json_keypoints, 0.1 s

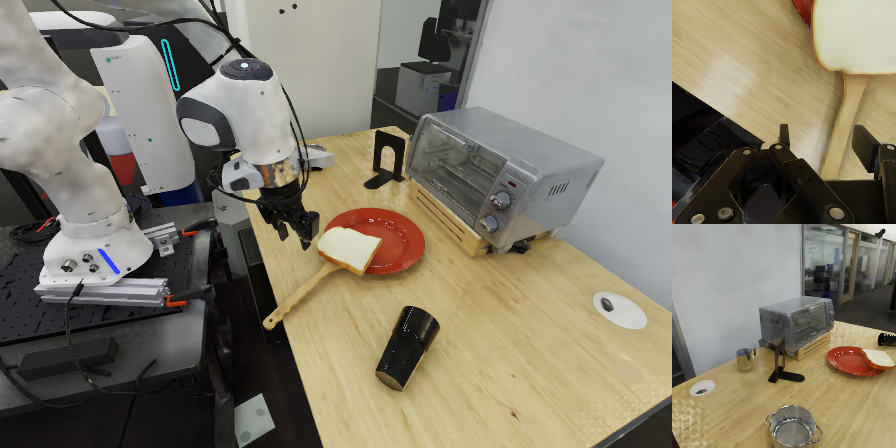R 398 -164 112, 12 7 -99, 68 -74 3, 56. Camera 351 -667 550, 20 76 -62, 97 -26 0
{"arm": {"points": [382.5, -172.1, 230.7, 372.0, -135.9, 110.7, 423.1, -191.6, 113.2]}}

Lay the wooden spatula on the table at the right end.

{"arm": {"points": [393.2, -227.7, 213.9, 386.8, -186.1, 95.4, 426.8, -249.9, 94.8]}}
